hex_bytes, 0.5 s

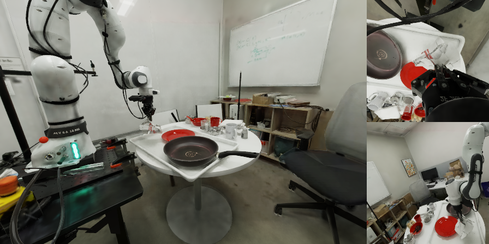R -246 236 922, 1 100 0, -79 1 61, 9. Camera 415, -2 28 96, 100 5 0

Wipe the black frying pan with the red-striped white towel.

7C622C7CD800800800FFF
